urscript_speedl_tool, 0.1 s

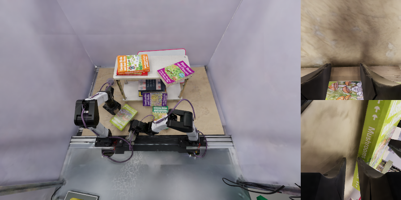R -152 934 318, -71 65 27, -59 -76 27, 18. L -285 934 416, -5 100 4, 59 0 81, 50. Camera 952, -1 87 49, 100 1 0

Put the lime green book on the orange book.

speedl(in_tool([0.001, 0.021, -0.028, -0.13, 0.03, -0.01]), a=5) # right
rq_move(145) # right
speedl(in_tool([0.000, 0.000, 0.000, 0.02, 0.01, 0.00]), a=5) # left
rq_move(107) # left
